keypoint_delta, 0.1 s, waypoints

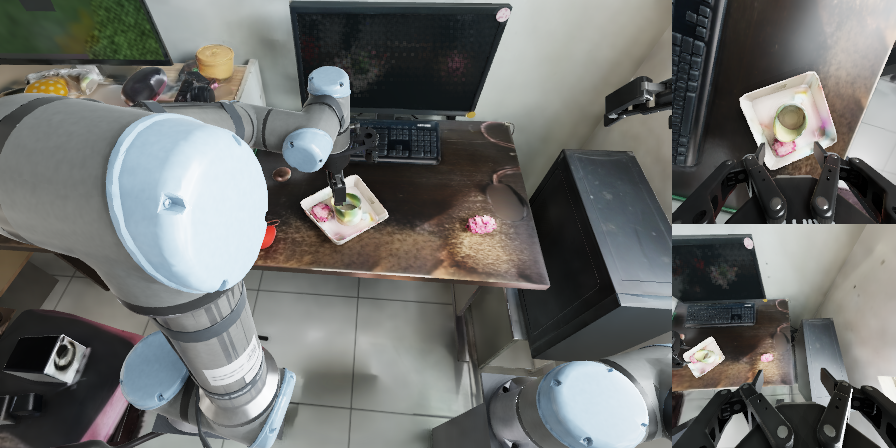R 441 375 430, 6 89 45, 99 -1 -12, 88. L -28 694 571, 0 100 0, 20 0 -98, 77. Camera 790, -3 83 56, 100 4 0

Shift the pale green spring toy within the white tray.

L528510502469500488531500512
